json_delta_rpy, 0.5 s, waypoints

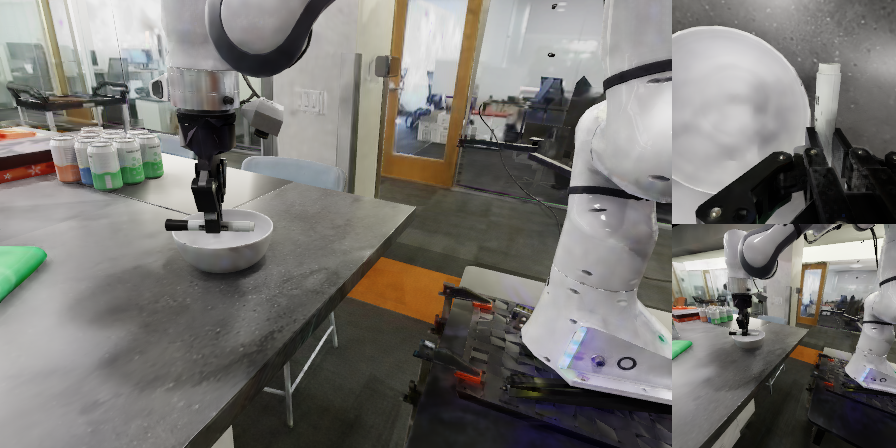R 533 209 115, 2 -1 -100, -51 86 -2, 15. Camera 151 626 355, 37 -84 -40, -91 -42 5

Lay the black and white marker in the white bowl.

{"arm": {"position": {"x": 48.5, "y": -73.1, "z": 2.3}, "rotation": {"roll": 0.9, "pitch": 1.4, "yaw": 23.9}, "grip": 0.00}}
